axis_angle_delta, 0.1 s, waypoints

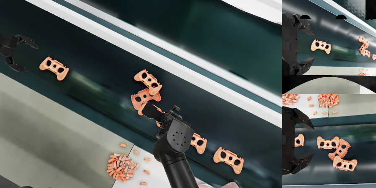R 518 -175 83, -1 2 -100, 100 7 -1, 102. L 397 507 99, 14 -38 -91, -95 -32 -1, 102. Camera 445 -85 1050, 12 8 -99, 58 -81 0

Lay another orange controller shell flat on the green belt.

right position: 0.0 0.6 0.0; rotation: 0.70 0.27 0.67 0.7; gripper: 10.1
left position: 0.0 0.0 0.0; rotation: -0.62 0.52 -0.59 0.6; gripper: 10.1
